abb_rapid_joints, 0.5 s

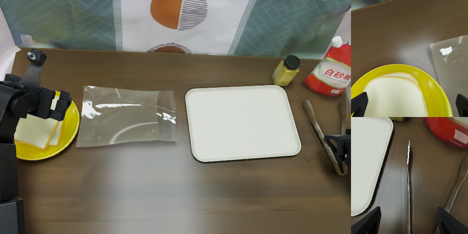R joints 1 26 -20 -99 -33 27 65, 401 -376 80, 66 16 -73, 25 -97 1, 64. L joints 21 -29 4 83 34 -26 -75, 502 357 104, 53 -18 -83, -34 -94 -1, 99. Camera 138 115 760, 42 -9 -90, -4 -100 8
T_ROB_R: MoveAbsJ [1.3,25.9,-20.0,-99.4,-33.2,27.0,64.7], vmax, fine, tool0;
T_ROB_R: g_MoveTo 63.8;
T_ROB_L: MoveAbsJ [21.5,-28.9,4.0,83.3,34.5,-25.6,-74.8], vmax, fine, tool0;
T_ROB_L: g_MoveTo 99.3;

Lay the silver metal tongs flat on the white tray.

T_ROB_R: MoveAbsJ [-1.5,25.3,-15.5,-89.6,-28.5,29.2,58.9], vmax, fine, tool0;
T_ROB_R: g_MoveTo 34.1;
T_ROB_L: g_MoveTo 99.6;
